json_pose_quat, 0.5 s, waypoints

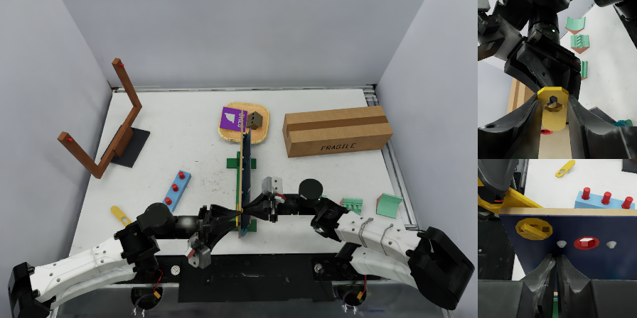R 135 -1 173, 5 99 -9, 100 -5 0, 0. L 85 26 235, -1 -100 -2, -64 2 -77, 26. Camera -161 5 959, 51 1 -86, -1 -100 -2
{"right": {"position": [0.135, -0.001, 0.173], "rotation": [0.467, -0.535, -0.509, -0.486], "gripper": 0.000}, "left": {"position": [0.085, 0.026, 0.235], "rotation": [0.244, 0.239, -0.672, 0.657], "gripper": 0.026}}

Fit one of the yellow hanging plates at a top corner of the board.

{"left": {"position": [0.093, 0.024, 0.251], "rotation": [0.400, 0.380, -0.610, 0.569], "gripper": 0.000}}
